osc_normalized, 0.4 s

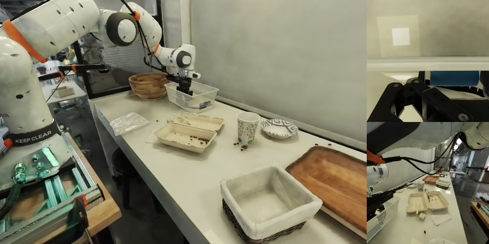R 712 125 18, -17 3 -98, 14 99 0, 76. Camera 34 -681 430, 57 68 -45, 75 -66 -5

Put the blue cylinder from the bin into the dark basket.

[-0.001, -0.002, 0.002, 0.000, 0.000, 0.000, -0.71]
